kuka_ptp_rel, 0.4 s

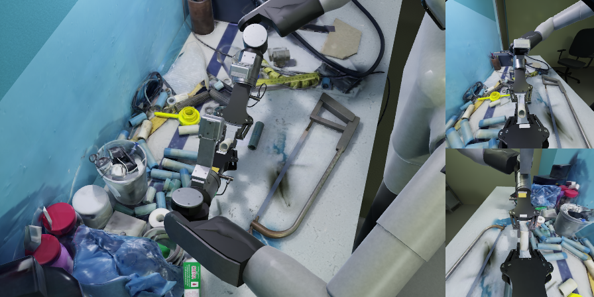R joints 63 40 -92 -78 52 -5 44, 420 32 111, -3 89 -46, 100 4 0, 22. L joints -39 50 59 -83 -40 -2 -58, 419 65 129, 4 -91 -41, -100 -4 0, 23. Camera 193 732 1090, 19 -56 -81, -95 -32 0

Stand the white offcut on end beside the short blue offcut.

R: GRIP(42.5)
L: GRIP(11.9)
